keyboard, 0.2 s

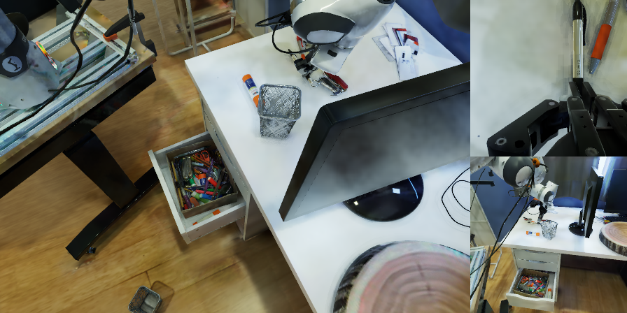R 204 644 608, -15 94 31, 92 2 39, 10. Camera 666, 0 89 46, 100 0 0

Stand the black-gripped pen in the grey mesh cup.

> a3 r42 s8 k4 l2 x10
